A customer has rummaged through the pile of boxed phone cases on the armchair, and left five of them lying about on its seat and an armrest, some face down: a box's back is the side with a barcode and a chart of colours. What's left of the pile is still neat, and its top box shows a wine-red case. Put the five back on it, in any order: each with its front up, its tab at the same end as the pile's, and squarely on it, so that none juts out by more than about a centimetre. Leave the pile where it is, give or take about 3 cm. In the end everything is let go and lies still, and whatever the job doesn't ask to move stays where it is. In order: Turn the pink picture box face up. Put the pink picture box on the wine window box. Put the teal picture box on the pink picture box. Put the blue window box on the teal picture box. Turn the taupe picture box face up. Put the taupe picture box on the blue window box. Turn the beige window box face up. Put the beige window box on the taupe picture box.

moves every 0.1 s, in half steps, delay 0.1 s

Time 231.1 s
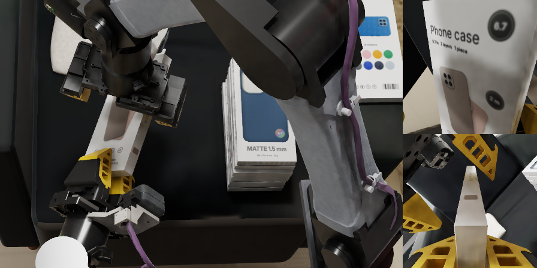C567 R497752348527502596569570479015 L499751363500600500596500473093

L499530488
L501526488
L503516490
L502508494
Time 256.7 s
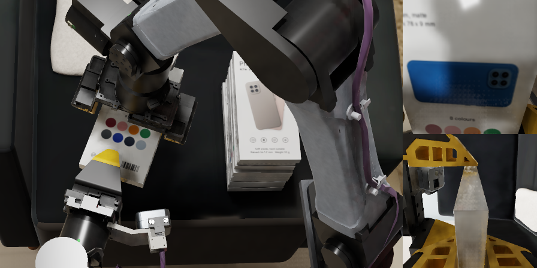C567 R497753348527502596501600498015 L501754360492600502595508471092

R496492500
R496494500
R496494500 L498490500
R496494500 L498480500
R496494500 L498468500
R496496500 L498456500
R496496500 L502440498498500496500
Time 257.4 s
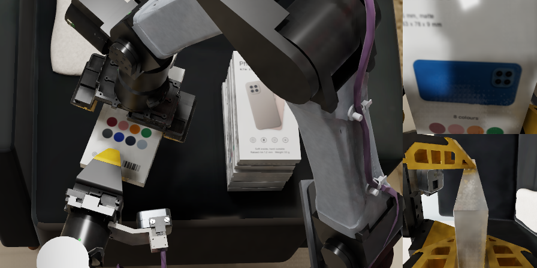C567 R497753348527502596500600498015 L501753361492600502595508471092

R496496500 L502434498496500492500
L504436496495500490500
L511454489495500490500
R500496500495500482490 L523468485491500488500
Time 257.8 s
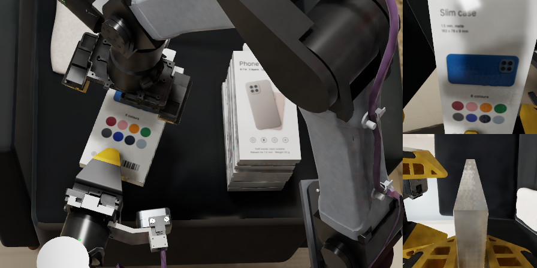C567 R497753348527501596500600498015 L499745363492600504595509471092

R500498500492500468490 L527474487491500488500
R500498500488500459490 L520472495493500490500
R500498500488500457490 L518472501495500490500
R500498500488500459490 L518474501494498492500
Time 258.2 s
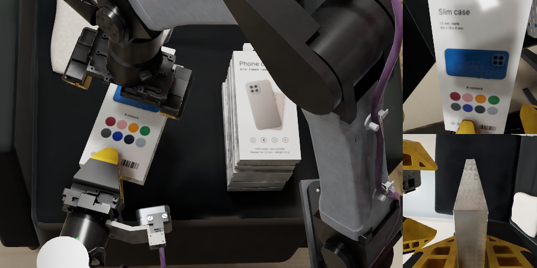C567 R497752348527501596512599495015 L499741363495600502596505471092

R500498500488500459490 L520476501494498492500
R500498500488500459490 L524478501494500492500
R500498500490500463490 L524480501494500492500
R500500500479500431490 L522482499494500492500
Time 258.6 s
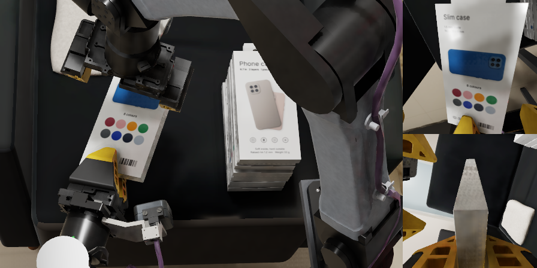C567 R497752348527502596528595491015 L500739364497600501596503472093

R500500498469500396490 L520486497496500494500
R500500498461500368490 L518490493496500494500
R500500500457500352490 L518492493496500494500
R502500500454500343490 L518492493496500494500
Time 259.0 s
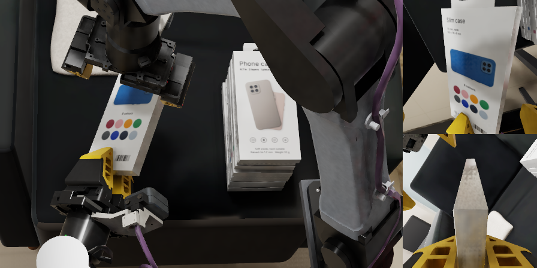C567 R497752348527502596560578482015 L500738365498600501596502472093

R502502500454502341490 L516492493496500496500
R500502498454500339490 L514492495
R500502498452500339490 L510492499
R500502500454500339490 L506494498
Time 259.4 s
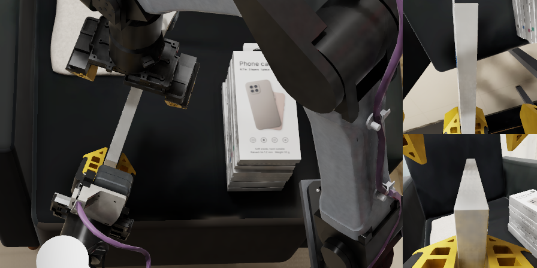C567 R497752348527502596596503473015 L502738364500600500596500471093

R500502500454500339490 L502500496
R500502500466500382490 L502502498
R500502500478500427490
R500502500490500461490
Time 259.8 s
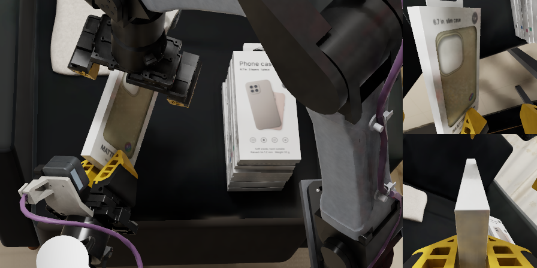C567 R497752348528502596576438479015 L502737364500600500596500472093

R500502500495500480490
R500502500497500488490
R500502500498500494490
hold
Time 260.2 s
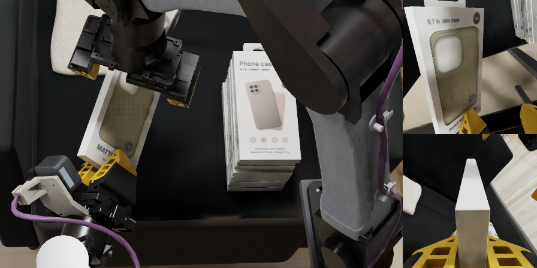C567 R497752348528502596568429482015 L502737364500600500596500472093

hold
hold
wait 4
L486512495
L474522491498498500500
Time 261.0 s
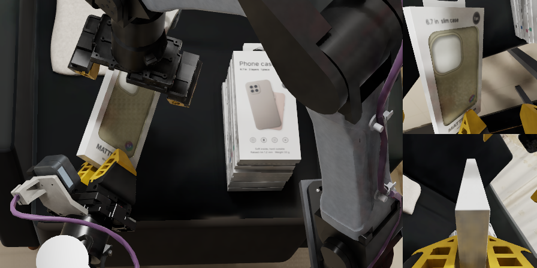C567 R497752348528502596567428482015 L502737364500600500596500472093

R500504498 L464544490
R500506498 L460562490498496500500
R500504498 L460562494
R502506498 L466556500
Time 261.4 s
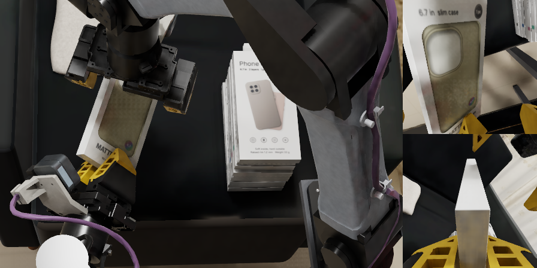C567 R497751348528501596567428482015 L501741363502600498596497474093

R502506498 L472548505504502506500
R502504500 L476550503504502504500
R500504498 L482552499
R500504498 L490550494
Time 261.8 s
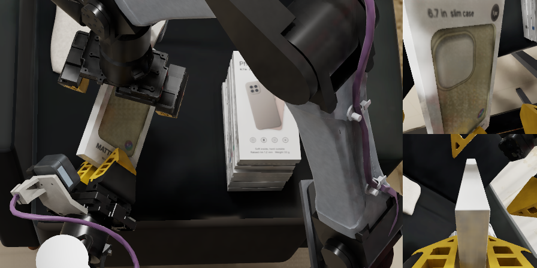C567 R497751348528501596567428482015 L499746364500600500597500474093

R500504498 L497546490
R502504500 L499542488
R502504500 L501542488
R500504500 L503544488
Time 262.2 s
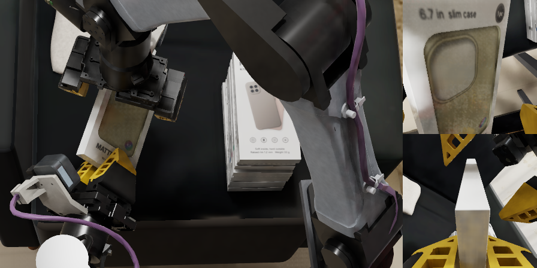C567 R497751348528501596567428482015 L499748364500600500597500474093

R500504498 L503542488
R500504498 L501538490
R502504500 L498532492
R502504500 L498528494
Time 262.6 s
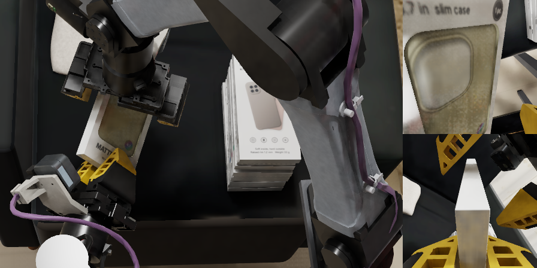C567 R497751348528501596568429482015 L499750363500600500597500474093

R502504500 L498528492
R500504498 L498528492
R500504498 L500524492
R500504498 L498514494
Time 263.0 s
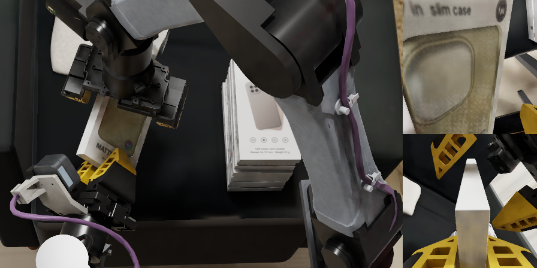C567 R497751348528501596568429482015 L499752363500600500597500474093

R502504500 L496504496
R502504500 L496500498
R502504500
hold
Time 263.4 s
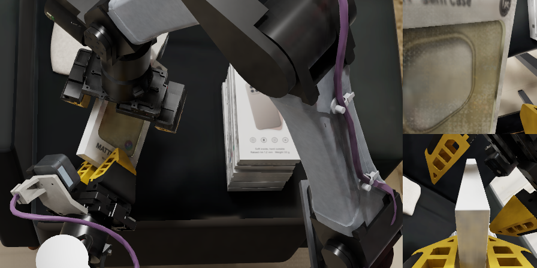C567 R497751348528501596568429482015 L499754362500600500596500473093

R500504498
hold
R500504498491500472490
R502504500483500443490
R502504500474500413490
R500504500469500392490
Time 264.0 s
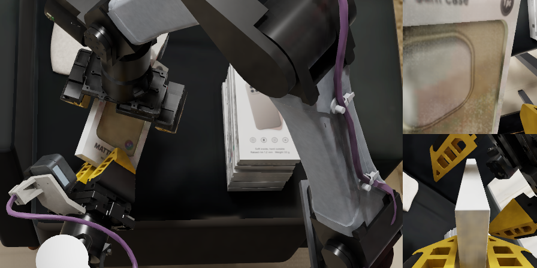C567 R497751348528501596558420484015 L499754362500600500596500473093

R500504498467500390490
R500504498469500396490
R502508498478500425490
R502508498484500451490
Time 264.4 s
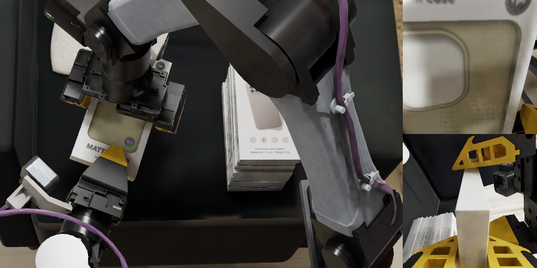C567 R496751349528501596516401496015 L499754362500600500596500473093

R500508498491500472490 L500500500500500500493
R500508498495500484490 L500500500500500500493
R500508498497500488490 L500500500500500500486
R498508498496498492490 L502500498498500500486
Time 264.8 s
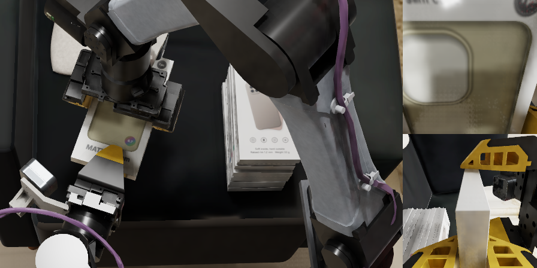C567 R497751349529500596503400500015 L499754362500600500596500473086

R498508498496498494490 L502500498498500500488
R500508498496498494490 L502500498498500500493
R500508498496498494490 L502500498498500500493
R500508498496500494490 L502500498498500500493
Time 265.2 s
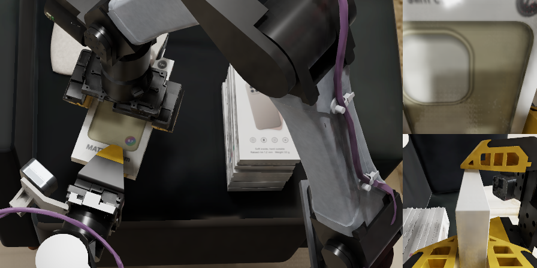C567 R497751349529500596502400500015 L499754363500600500596500473085

R500508498496500494490
R502508498496500494490
R502508500496500494490
R500508498496500494490
R500508498496498494490
R500508500
R500508500
R498508500
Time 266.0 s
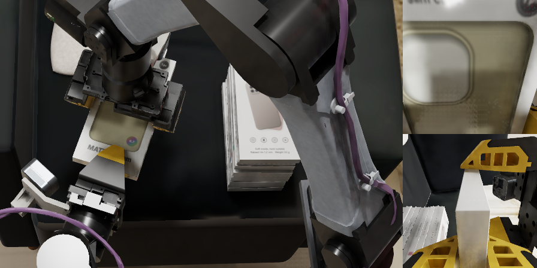C567 R497751348530500595501400500015 L500754362501600500596499473085

R498508500
R498508500
R498508500
R498506500 L496498500
R498506500 L496498500
R496506500 L496498500
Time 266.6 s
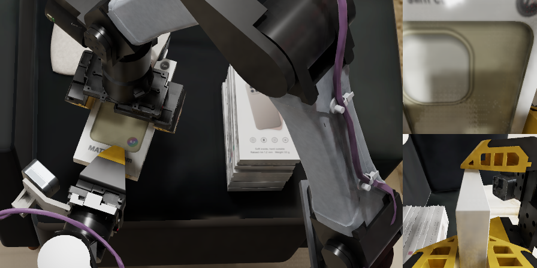C567 R498751348530500595501400500015 L500754362502600500596498473085

R498504502 L494498500
R498504502 L494498500
R498504500 L494498500
R496504500 L496498502
R496502500 L496498502
L496498500
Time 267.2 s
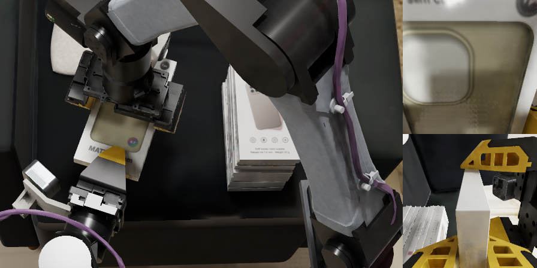C567 R498751348529500596501400500015 L500754362502600500596498473085

L494498500
L494498500
L496498502
L496498502
L496498500
R498502502498500500531 L496498500
R498502500498500500531 L496498500
R502498500502502504523
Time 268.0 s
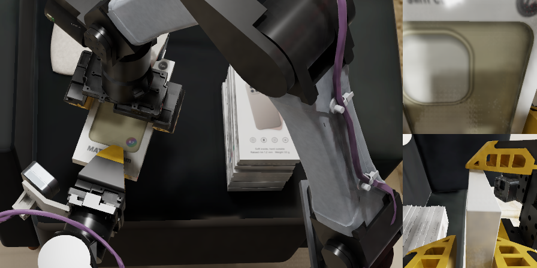C567 R497753348528502596496400504033 L499754362500600499597500474085

R504480500511504515500 L506498504
R504480500511506517500 L506498502
R504480500511506515500 L506498502
R504482500511506515522 L513498523
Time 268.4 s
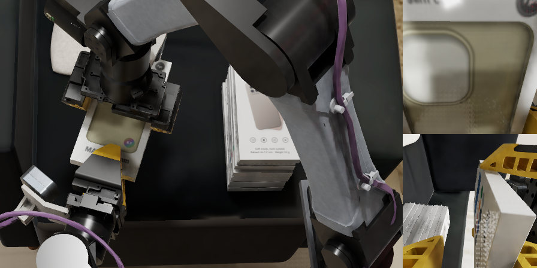C567 R497754348527504596493400506045 L498754362499600498597501474085

R504482500511504515522 L518498543
R502480502509504514512 L527498569
R502482500509504512500 L531500592504500496490
R502482500509504510500 L536508588504498494490
